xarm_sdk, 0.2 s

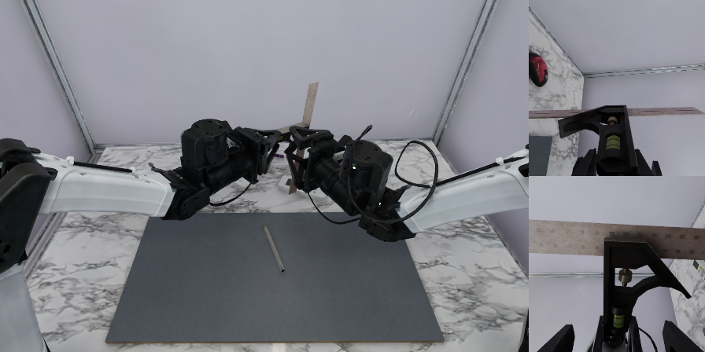R 373 -38 259, 86 51 5, 3 5 -100, 67. L 387 1 261, 72 -69 -7, -1 -11 99, 26. Camera -186 36 656, 76 -2 -65, -3 -100 -1
right.set_servo_cartesian([373.2, -38.3, 259.5, -87.1, 1.7, -59.5])
right.set_gripper_position(606)
left.set_servo_cartesian([386.6, 1.3, 261.4, 93.9, -4.9, 45.8])
left.set_gripper_position(232)

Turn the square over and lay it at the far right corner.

right.set_servo_cartesian([382.7, -34.6, 259.5, -86.5, 4.8, -59.4])
right.set_gripper_position(607)
left.set_servo_cartesian([386.1, 1.4, 274.8, 91.1, -4.8, 45.6])
left.set_gripper_position(0)
